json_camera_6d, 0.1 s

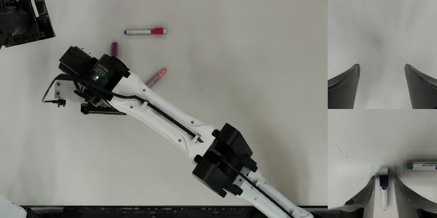R -118 -12 750, -24 19 95, 0 -98 19, 26. L -321 -188 735, -10 -32 94, 97 -22 3, 67. Camera 752, 0 -19 -98
{"right": {"position": [-0.118, -0.012, 0.750], "rotation": [-0.971, -0.046, -0.233, 0.001, -0.981, 0.192], "gripper": 0.026}, "left": {"position": [-0.321, -0.188, 0.735], "rotation": [-0.202, -0.922, -0.331, 0.974, -0.225, 0.031], "gripper": 0.067}}

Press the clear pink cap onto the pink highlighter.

{"right": {"position": [-0.121, -0.017, 0.729], "rotation": [-0.960, -0.048, -0.275, 0.001, -0.986, 0.168], "gripper": 0.026}, "left": {"position": [-0.321, -0.188, 0.735], "rotation": [-0.202, -0.922, -0.331, 0.974, -0.225, 0.031], "gripper": 0.068}}
